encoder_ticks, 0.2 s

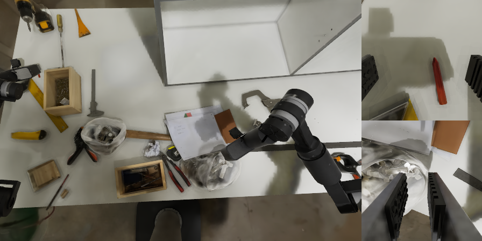R joints -41 67 50 -101 52 121 19, 464 -260 193, 0 0 -100, 51 -86 1, 17. L joints -133 -80 107 -36 -3 40 -26, 835 599 39, 62 16 -77, 26 -97 1, 77. Camera 381 -52 870, 25 -3 -97, -1 -100 3
1578,2813,2618,903,2642,3429,2263,17,535,1135,3270,1634,2016,2503,1748,77

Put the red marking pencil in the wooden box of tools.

1578,2813,2618,903,2642,3429,2263,16,530,1135,3272,1650,2008,2490,1758,76
